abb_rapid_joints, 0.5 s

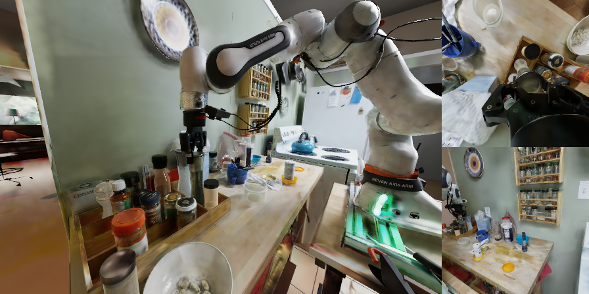R joints 20 28 27 -94 -13 120 25, 495 457 177, -2 2 -100, -41 91 3, 64. Camera 109 742 316, 67 -72 -19, -73 -68 1
MoveAbsJ [19.6,28.3,26.9,-94.3,-12.9,120.1,25.0], vmax, fine, tool0;
g_MoveTo 64.4;

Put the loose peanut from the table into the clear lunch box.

MoveAbsJ [19.8,28.5,26.9,-94.0,-13.0,119.8,25.0], vmax, fine, tool0;
g_MoveTo 87.6;
